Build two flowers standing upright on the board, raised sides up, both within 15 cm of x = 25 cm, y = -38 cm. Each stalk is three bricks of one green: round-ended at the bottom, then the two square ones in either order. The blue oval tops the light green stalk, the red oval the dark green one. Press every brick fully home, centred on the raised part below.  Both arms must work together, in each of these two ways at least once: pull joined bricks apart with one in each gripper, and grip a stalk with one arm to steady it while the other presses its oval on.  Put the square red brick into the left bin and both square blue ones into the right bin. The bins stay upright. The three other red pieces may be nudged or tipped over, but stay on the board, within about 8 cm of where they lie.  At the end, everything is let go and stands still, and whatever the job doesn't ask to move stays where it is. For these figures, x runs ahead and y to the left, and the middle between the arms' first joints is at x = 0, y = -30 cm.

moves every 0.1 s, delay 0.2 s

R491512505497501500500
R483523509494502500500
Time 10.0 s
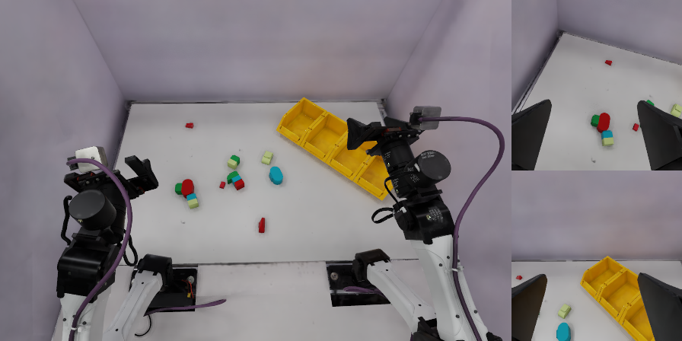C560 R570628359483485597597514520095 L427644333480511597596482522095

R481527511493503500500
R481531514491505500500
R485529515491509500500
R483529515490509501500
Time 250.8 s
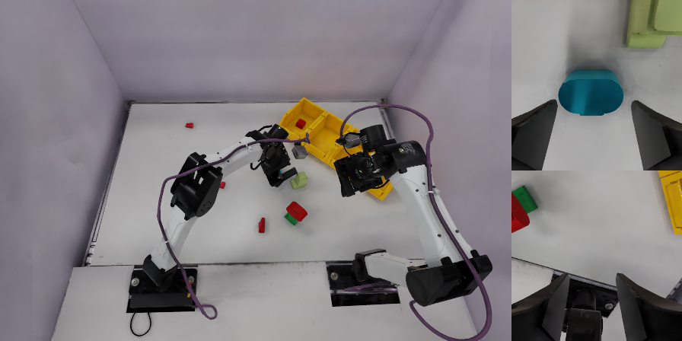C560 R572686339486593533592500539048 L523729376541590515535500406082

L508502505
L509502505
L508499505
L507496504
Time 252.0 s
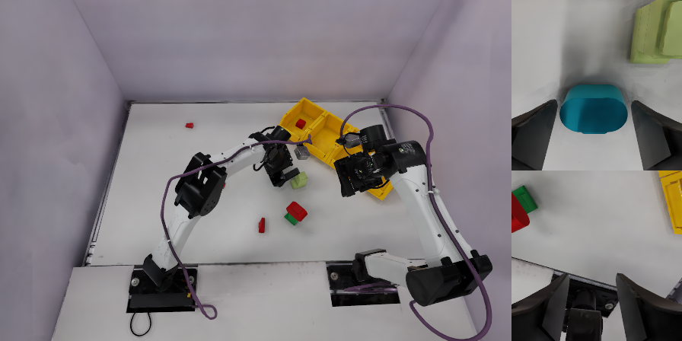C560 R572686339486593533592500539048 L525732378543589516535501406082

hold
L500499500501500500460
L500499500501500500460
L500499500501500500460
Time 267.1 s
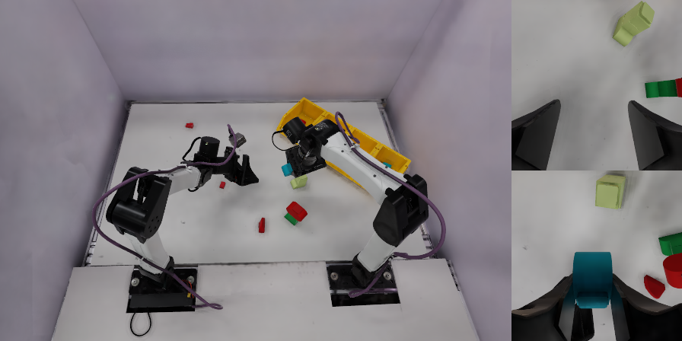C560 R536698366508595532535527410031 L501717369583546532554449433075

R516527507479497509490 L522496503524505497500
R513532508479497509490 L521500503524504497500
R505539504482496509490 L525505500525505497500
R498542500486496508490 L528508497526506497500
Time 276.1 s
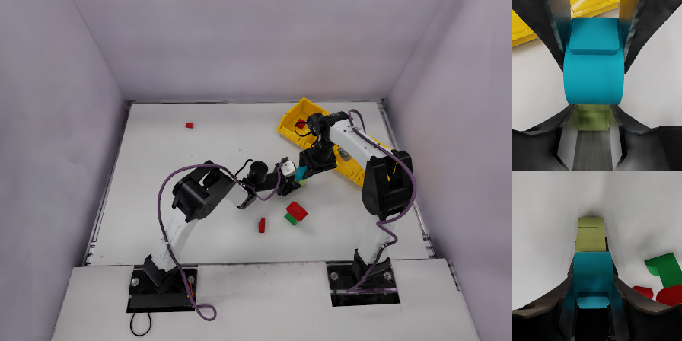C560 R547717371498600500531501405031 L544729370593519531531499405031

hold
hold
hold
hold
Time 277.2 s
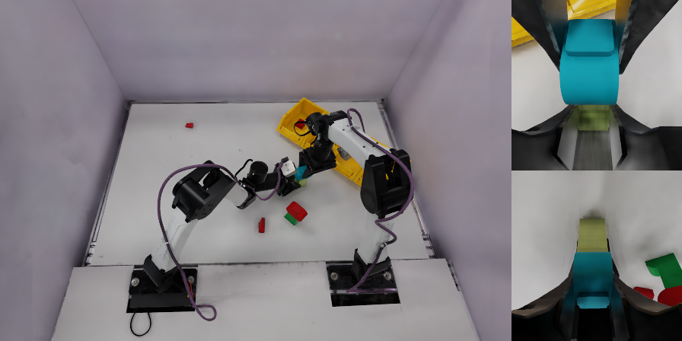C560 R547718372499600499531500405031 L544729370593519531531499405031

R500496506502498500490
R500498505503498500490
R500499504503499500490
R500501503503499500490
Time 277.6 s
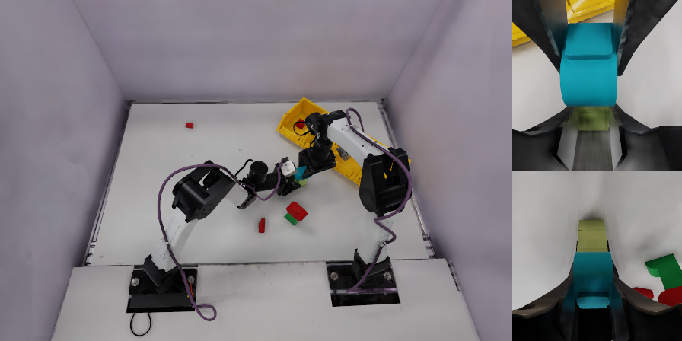C560 R547718372499600498532498405031 L544729370593519531532499405031

R500503501503499500490
R500506499
R500508498
R500508498
R500508499
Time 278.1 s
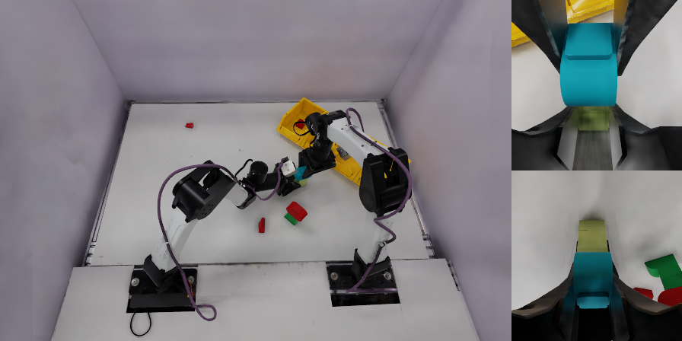C560 R547718372499600498532499405031 L544729370593519531532499405031

R500508499
R500508498
R500508499
R500507499
R500508499
R500507499
R500507498
R500508499
R500508499
R500507499
R500507499
R500507499
R500504499
R499500500500500500490
R499500500500500500518 L500500500501500500540
R499500500500500500518 L500500500501500500540
R499500502501500500517 L500500500500500500537
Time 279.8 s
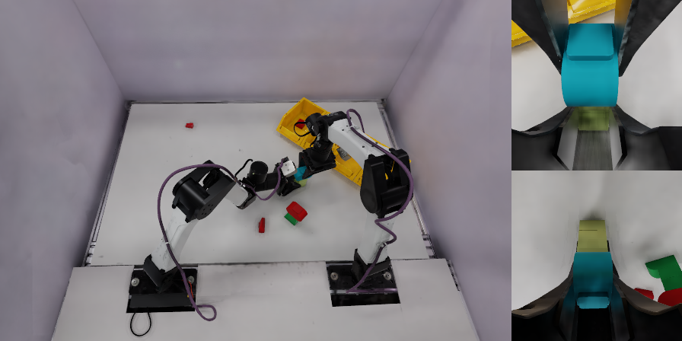C560 R547718372498600499532500405031 L544729370593519531532499405032

R499498502 L500498501
R499496502 L500497501
R499496502 L501497501
R500496501 L501497501
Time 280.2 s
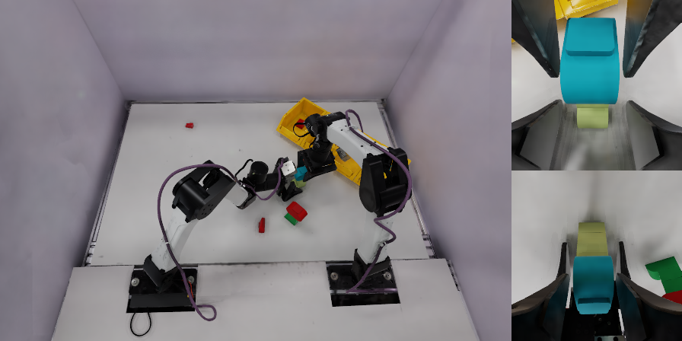C560 R547719372499600498532499405048 L544730370593520531532498405070

R500483501 L489492497
R500470500 L477488494
R501459500 L467485491
R502457496 L467481491502501498500
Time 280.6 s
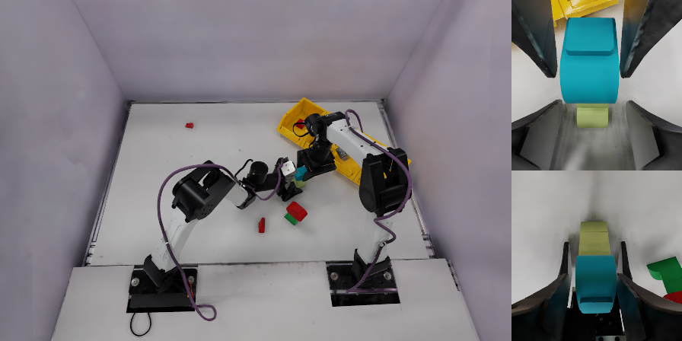C560 R546718373499600499532500405048 L543730369593521531532498405070

R503462491 L470482495503501498500
R504467489 L476488494502502499500
R504475489 L484494493502503500500
R504478490 L486497493501503500500
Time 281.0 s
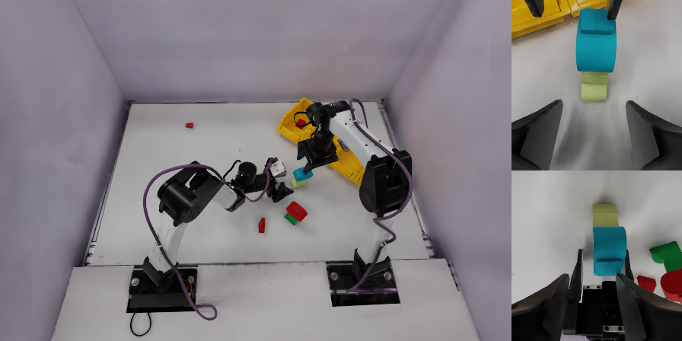C560 R546708375498600502532503405048 L534725367592520532533498406070

R504482490 L487499494501503500500
R503482492 L486499494501503500500
R503482493 L487497496502503500500
R503484494 L488496495502503500500
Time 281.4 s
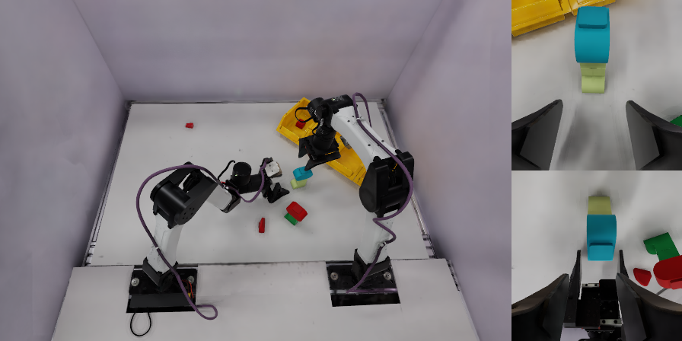C560 R546703374498600501532502405048 L530723365593520532533498406070

R503484494 L488496495502502500500
R502485494 L488498495
R502489494 L490500496
R503494494 L493501497
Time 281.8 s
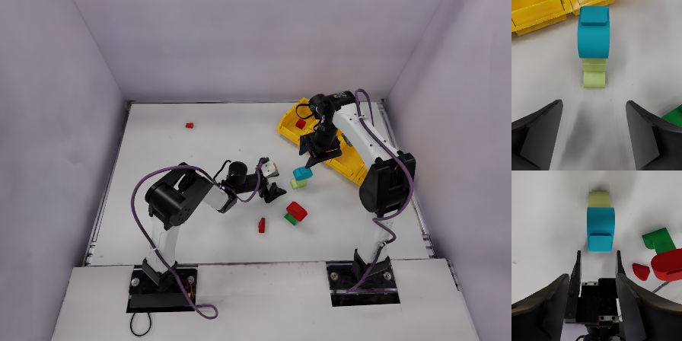C560 R546699374498600502532502405048 L528722364593519532533499405070

R503497494 L495502497
R502497495 L496503497
R502497495 L496503497
R502497495 L497502498
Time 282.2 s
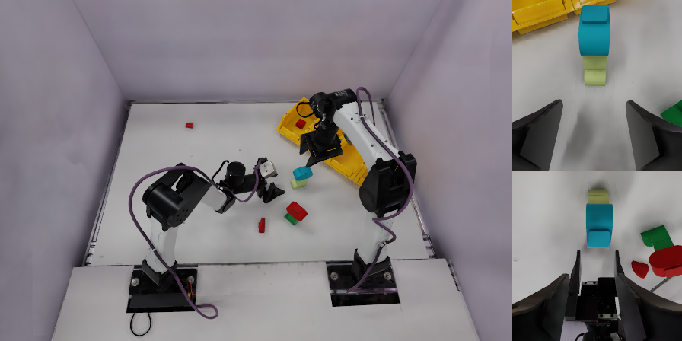C560 R546698373498600501532502405048 L526721364593519532533499406070

R502497496 L498501499
R501497498
R501497499
R500497500
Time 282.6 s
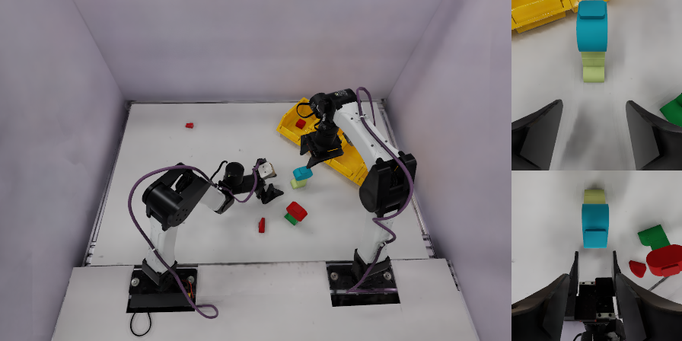C560 R546698372499600500532500405048 L526722364593519531531500405070

R500498500
R500498501
R500498501
R500498501
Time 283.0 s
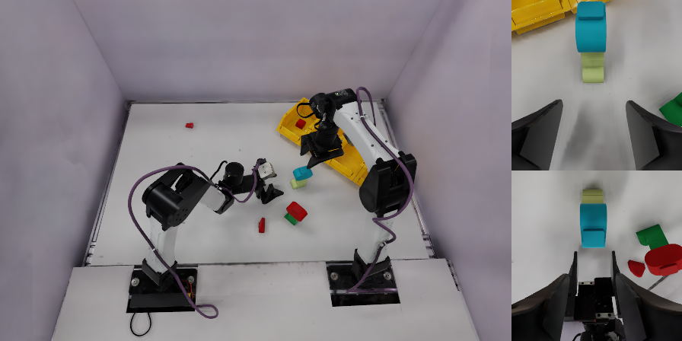C560 R547698372499600499532500405048 L526721364593519530531500405070

hold
hold
hold
hold
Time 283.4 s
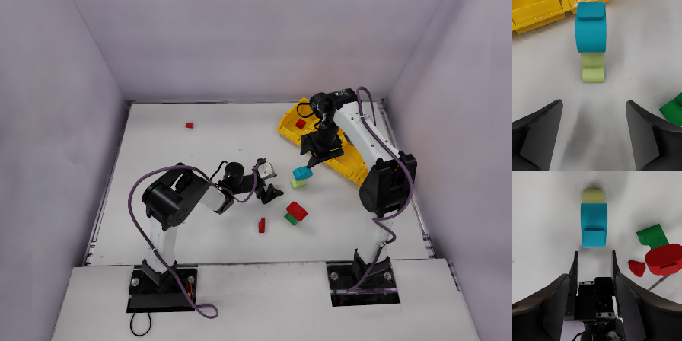C560 R547697372499600500532500405048 L526721364593519530531500405070

hold
hold
hold
hold
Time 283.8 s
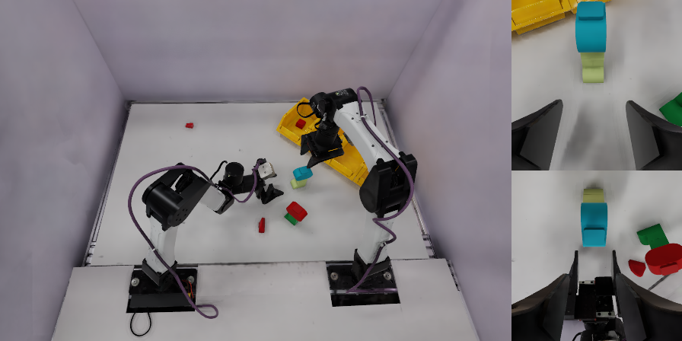C560 R547697372499600500532500405048 L526721364593519530531500405070

hold
hold
hold
hold
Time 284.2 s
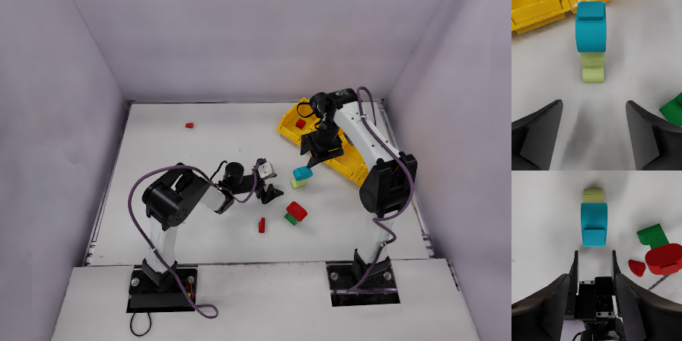C560 R547697372499600500532500405048 L526721364593519530531500405070

done
